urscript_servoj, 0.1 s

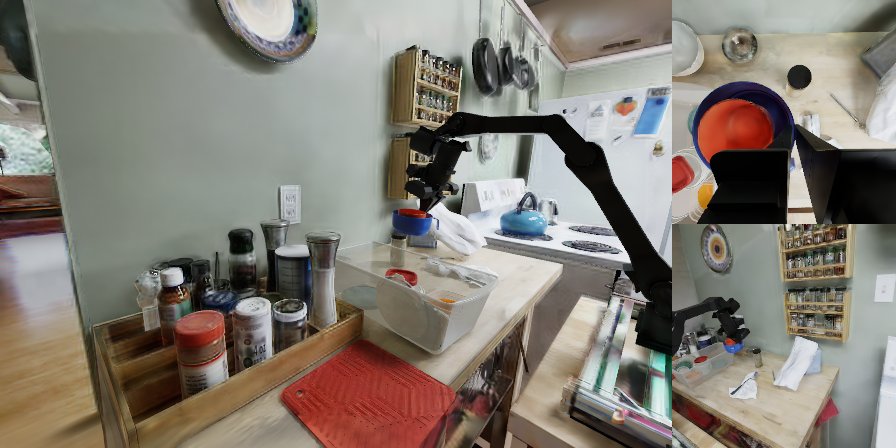R joints 8 122 126 -73 3 7, 480 57 193, 36 0 -93, 1 -100 0, 2. Camera 41 760 317, 74 -64 -20, -65 -76 1
servoj([0.1365, 2.1230, 2.1973, -1.2800, 0.0515, 0.1196])
rq_move(248)

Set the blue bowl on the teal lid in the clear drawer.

servoj([0.2139, 2.1390, 2.2095, -1.2504, 0.0874, 0.1830])
rq_move(255)
